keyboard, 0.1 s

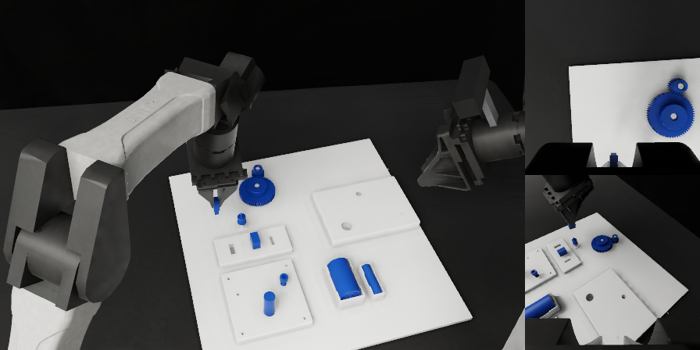R 241 574 520, -75 57 32, 39 0 92, 24. L -75 642 527, -12 94 31, 98 6 21, 7. Camera 706, 0 74 67, 100 0 0

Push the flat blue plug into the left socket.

L> d5 s14 k1 x7
